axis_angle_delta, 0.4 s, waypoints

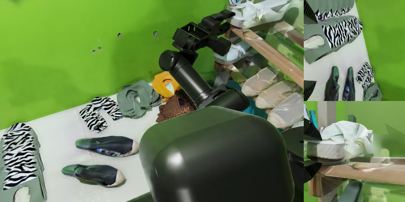R 599 -485 345, 27 -96 -1, 0 1 -100, 35. L 264 428 225, 74 -34 -58, -41 -91 2, 94. Camera -21 105 805, 59 -25 -77, -39 -92 0

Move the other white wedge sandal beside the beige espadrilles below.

right position: -0.3 0.1 1.7; rotation: -0.58 0.23 -0.78 0.6; gripper: 0.0
